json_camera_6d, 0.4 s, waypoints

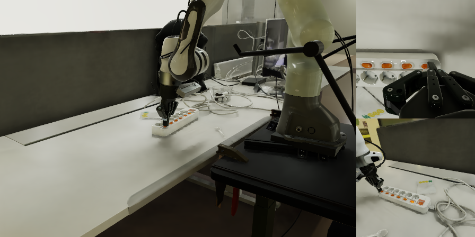R -50 18 1262, -11 92 38, -50 27 -82, 0. Camera 465, 0 -95 -31
{"arm": {"position": [-0.050, 0.018, 1.262], "rotation": [0.857, 0.283, -0.431, -0.503, 0.274, -0.820], "gripper": 0.000}}

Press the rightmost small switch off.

{"arm": {"position": [-0.048, 0.032, 1.266], "rotation": [0.855, 0.287, -0.433, -0.506, 0.270, -0.819], "gripper": 0.000}}
